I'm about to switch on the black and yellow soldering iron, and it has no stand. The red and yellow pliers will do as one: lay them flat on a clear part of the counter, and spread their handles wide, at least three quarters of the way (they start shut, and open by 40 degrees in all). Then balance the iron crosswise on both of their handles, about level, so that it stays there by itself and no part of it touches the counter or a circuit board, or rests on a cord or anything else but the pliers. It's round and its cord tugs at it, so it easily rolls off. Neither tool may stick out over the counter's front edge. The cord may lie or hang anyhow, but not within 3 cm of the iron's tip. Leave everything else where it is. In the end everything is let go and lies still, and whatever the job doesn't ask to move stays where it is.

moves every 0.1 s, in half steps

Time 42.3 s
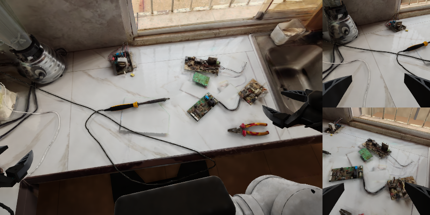C567 R591634311456559568583498556089e609601191 L391635271514560579598500482090e427635169

R502506501499496495500e506492506
R509522501497482482500e521468519
R517544499492464467500e539442540
R520568493486448457500e550424565
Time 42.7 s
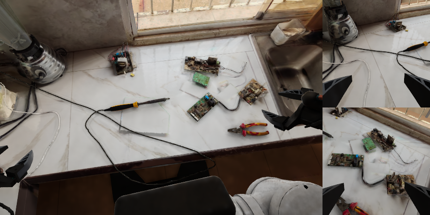C567 R593641311455569557569487571089e614594197 L391635271514560579598500482090e427635169

R520586482479434453500e554420586
R522602467471426455500e548430603
R524606456467424462500e539448607
R526598448467430469500e528466601
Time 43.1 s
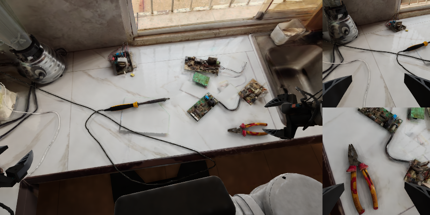C567 R598661303460590516517490598089e623581215 L391635271514560579598500482090e427635169

R526578453472444476500e517482580
R518548469482466487500e510494550
R506518490493488496500e504498521
R503504499
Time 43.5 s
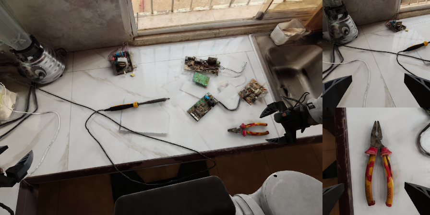C567 R601670297466594499496500600089e625579225 L391635271514560579598500482090e427635169

hold
hold
hold
R489504503500498500483
R479510504500498500483
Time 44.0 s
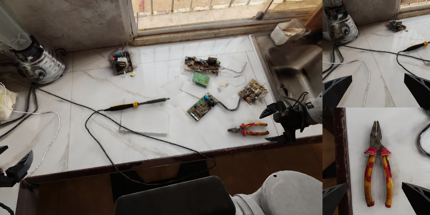C567 R600670298466594499496500600078e625579226 L391635271514560579598500482090e427635169

R473514502500496500491
R472514500
R472514500
R475514499500496500500
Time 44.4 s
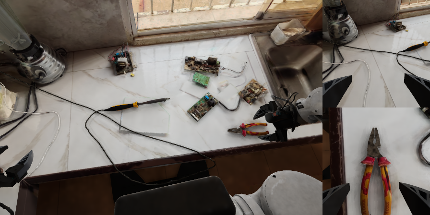C567 R595673299466594498494500600073e625580228 L391635271514560579598500482090e427635169

R483508497
R485508498
R484512500
R482514499499498502500
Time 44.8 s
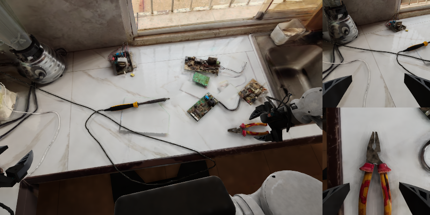C567 R592674299466594498493499600073e626580229 L391635271514560579598500482090e427635169

R485512498
R487510499498498499500
R488510497
R489508498
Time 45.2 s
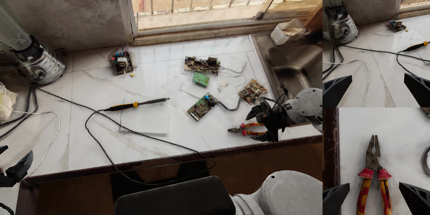C567 R590676299466594497492500600073e626581231 L391635271514560579598500482090e427635169

R494508499
R497510498
R498512496
R498510496
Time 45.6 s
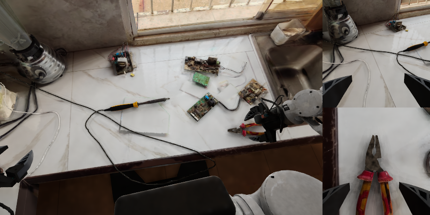C567 R589678299466594497492500600073e626581232 L391635271514560579598500482090e427635169

R498510499
R498508499
R499506497
R501508498
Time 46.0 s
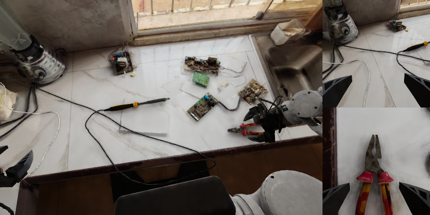C567 R589679299466594497492500600073e626582232 L391635271514560579598500482090e427635169

R498508499
R498508499
R499508497
R499510497
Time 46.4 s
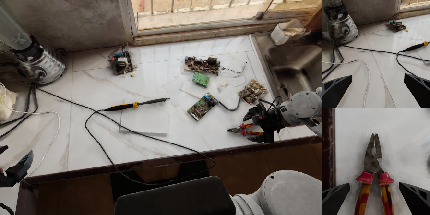C567 R588680299466594497492500600073e626582233 L391635271514560579598500482090e427635169

R499510497
R499508497
R501506498
R500504500
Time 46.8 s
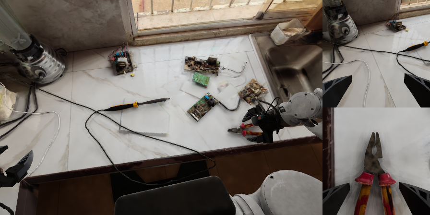C567 R588681299466594497492500600073e626582233 L391635271514560579598500482090e427635169

hold
hold
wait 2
R501502498500498500460
R501502498500498500460
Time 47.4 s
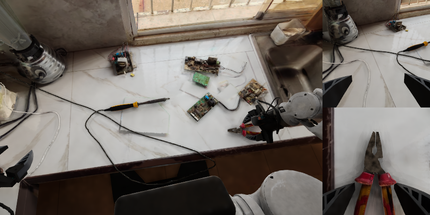C567 R588682299466594497491500600051e626582234 L391635271514560579598500482090e427635169

R500502500500500500460
R498500499500500500460
R498500499500500500460
R500500500500500500460
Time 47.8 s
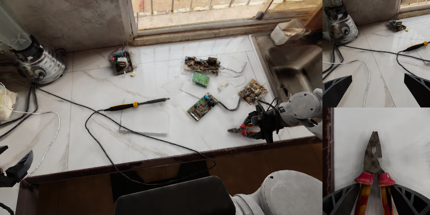C567 R588682299466594497491500600044e626582234 L391635271514560579598500482090e427635169

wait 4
R500488500
R500476500
R498468503
R500472504
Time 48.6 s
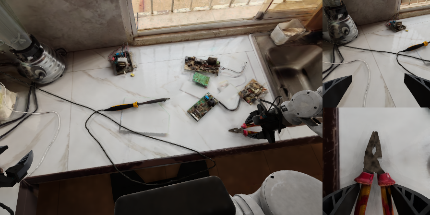C567 R588678298466594496491501600044e626582232 L391635271514560579598500482090e427635169

R500472504
R500468504
R500464504
R500470504
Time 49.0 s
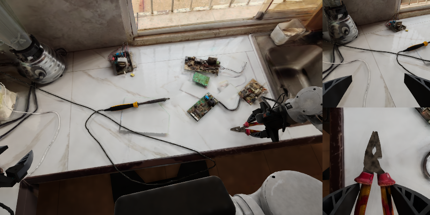C567 R588673298466594496491501600044e626581230 L391635271514560579598500482090e427635169

R500484504
R500492504
R501494503
R501496503
R501496503
R501496503
R500496504
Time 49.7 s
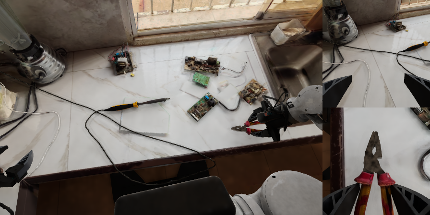C567 R588672298466594497491500600044e626581229 L391635271514560579598500482090e427635169

hold
hold
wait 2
R490498508501502503490e501502503
R465494528507508509490e502504513
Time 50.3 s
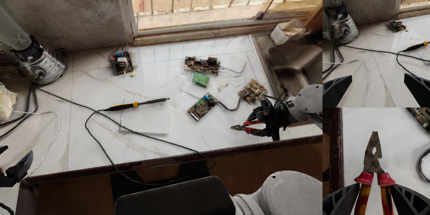C567 R587671300465593499493499600044e626581230 L391635271514560579598500482090e427635169

R432488555511518516490e502510524
R404482571513524522490e504514537
R388476582513528524490e502520548
R383472584510532522490e502522555
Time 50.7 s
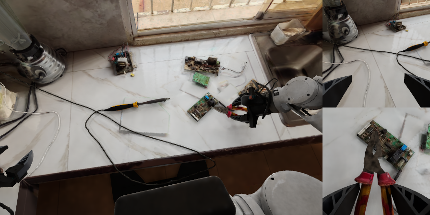C567 R567667316452586516516491598044e626584238 L391635271514560579598500482090e427635169

R385472576507534520490e499524560
R393476562501532517490e495524562
R404482543496530511490e491524562
R416490524492526505490e489524561
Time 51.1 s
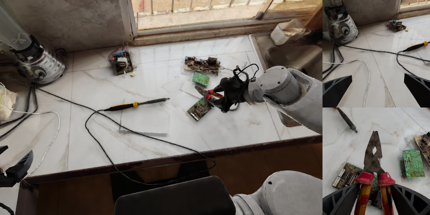C567 R548663329450582529543494590045e625589250 L391635271514560579598500482090e427635169

R429498506489520498490e488524556
R442500496489514496490e486520550
R454502487490508494490e487516541
R469502486492504493490e490512529
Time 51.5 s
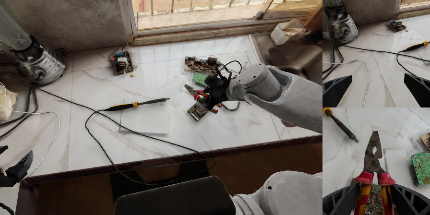C567 R538663328457586527553500585045e623592259 L391635271514560579598500482090e427635169

R479500492e494508518
R490500497e499504506
R497502498
hold
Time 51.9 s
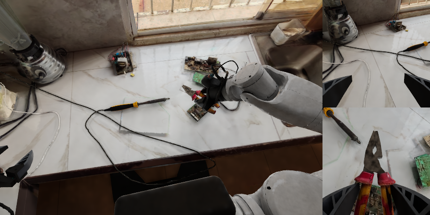C567 R536663327457587526553500585045e622593261 L391635271514560579598500482090e427635169

hold
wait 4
R495500504e497502505
R484500519500504504490e493508519
R469502540498510508490e483514536
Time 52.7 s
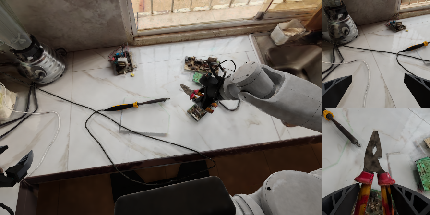C567 R534663330456586527554501584045e621595264 L391635271514560579598500482090e427635169

R455506559498514511490e473520556
R441508572498518511490e461524570
R432512576495520509490e447524580
R421514578493522508490e433522588
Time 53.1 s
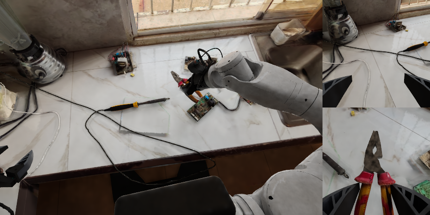C567 R521665344454583531566508575045e612599278 L391635271514560579598500482090e427635169

R416518578491524504490e421518590
R413520572491524499490e410512588
R412520562491524495490e400506582
R416518548489522491490e394498572
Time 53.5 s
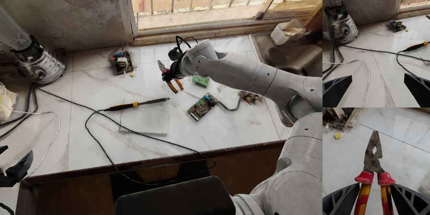C567 R504669358462586533579511561045e593601295 L391635271514560579598500482090e427635169

R420516536489520487490e390492563
R428510527491520483490e392488552
R437506516493516484490e400486538
R448502509496514484490e412484527
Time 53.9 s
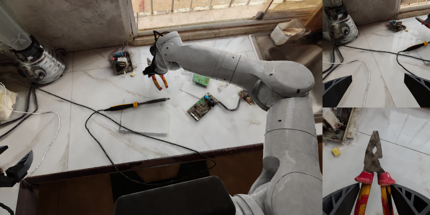C567 R490672362477592532587506548045e573599305 L391635271514560579598500482090e427635169

R460498504496512484490e426486519
R469496500497508489490e444488511
R483496501499504495490e469492505
Re487496502
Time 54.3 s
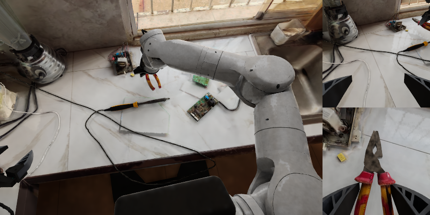C567 R485671362484594531590501544045e563598307 L391635271514560579598500482090e427635169

hold
R503500502
R503500502
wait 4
R501508498
R501516498
R501520498
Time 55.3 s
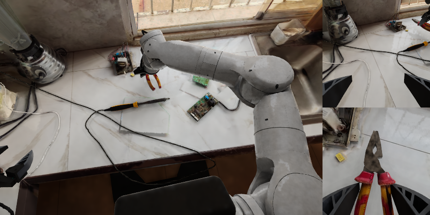C567 R485673362485594531590500544045e563598307 L391635271514560579598500482090e427635169

R502520497
R499518497
R499516497e495494501
R499514497e495492501
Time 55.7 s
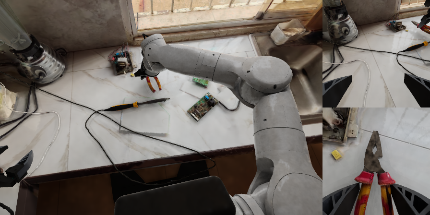C567 R485676362485594531590501544045e563599307 L391635271514560579598500482090e427635169

R501510498
R498508499
R498508499
R499510497
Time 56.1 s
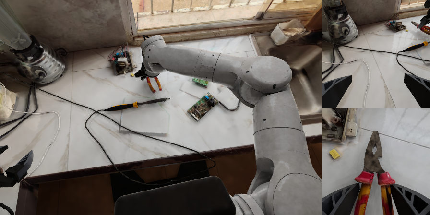C567 R485678362485594531590500544045e562598307 L391635271514560579598500482090e427635169

R499512497
R499510497
R499510497
R497510498
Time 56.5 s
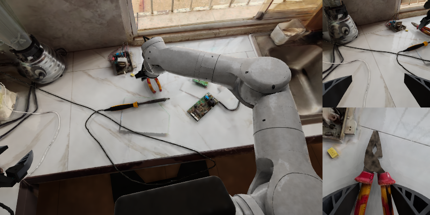C567 R485679362485594531590500544045e562599307 L391635271514560579598500482090e427635169

R497510498e493494500
R498508499e495492501
R500506500
R498506499
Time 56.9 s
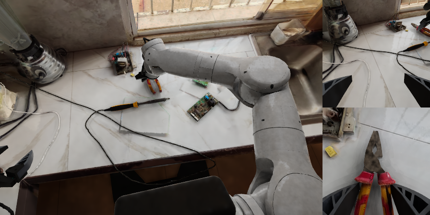C567 R485681362485594531590500544045e562598307 L391635271514560579598500482090e427635169

R498508499
R498510499
R498508499
R498504499
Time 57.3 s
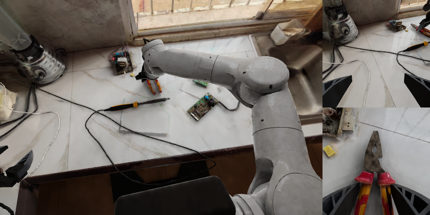C567 R485682362485594531590500544045e561599307 L391635271514560579598500482090e427635169

R498504499
R498504499
hold
hold
hold
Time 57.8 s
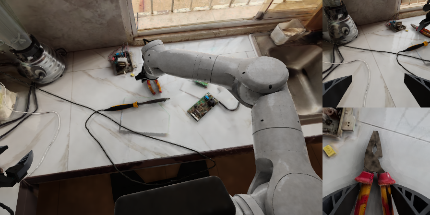C567 R485682362485594531590500544045e561599307 L391635271514560579598500482090e427635169

R498500499500500500528
R499500497500500500528
R501500498500500500523
R501500498500500500505
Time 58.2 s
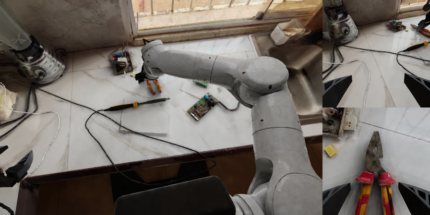C567 R485682362485594531590500544071e561599307 L391635271514560579598500482090e427635169

hold
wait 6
R504492493
R506482485
R506476485
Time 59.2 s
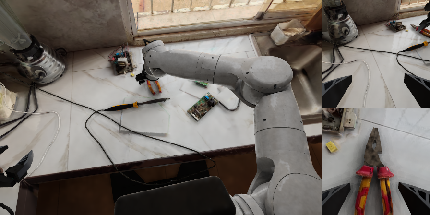C567 R486680359485594531590500544071e564598307 L391635271514560579598500482090e427635169

R506476485
R507476484
R503484490
R502490492
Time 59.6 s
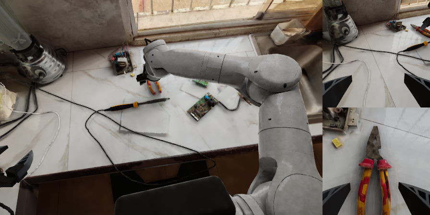C567 R487677357485594531590500544071e567596307 L391635271514560579598500482090e427635169

R503492490
R503492490
R502492492
R502492492
